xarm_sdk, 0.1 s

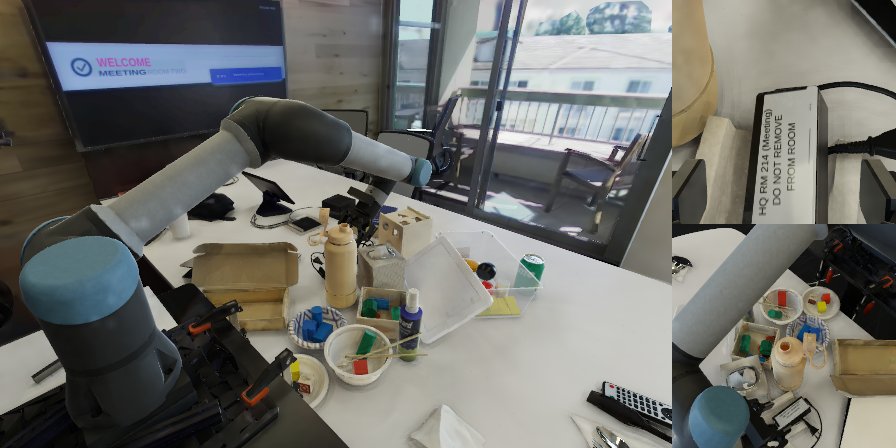R 661 164 123, -67 10 -73, 5 99 9, 62. Camera -10 -479 645, 62 64 -44, 71 -70 -2
arm.set_servo_cartesian([660.8, 163.5, 122.7, 173.1, -42.4, -178.1])
arm.set_gripper_position(618)

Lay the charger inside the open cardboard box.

arm.set_servo_cartesian([663.9, 164.3, 111.8, 170.9, -42.0, -176.2])
arm.set_gripper_position(616)
